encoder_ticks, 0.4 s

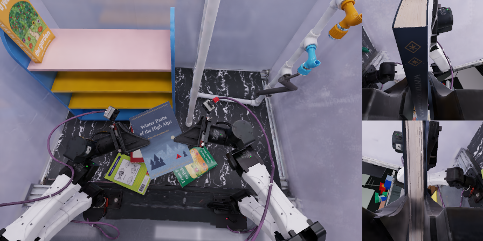R joints 27 58 45 18 -53 76, 181 -35 342, 17 99 4, 32 -1 -95, 16. L joints -27 43 31 24 40 -83, 169 67 332, 38 -91 15, -29 4 96, 17. Camera -28 -41 903, 44 0 -90, 4 -100 2
2357,2712,2556,2257,1444,2912,16,1746,2542,2398,2322,2507,1106,17

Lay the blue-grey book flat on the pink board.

2356,2716,2551,2255,1438,2917,48,1744,2539,2405,2312,2487,1110,0
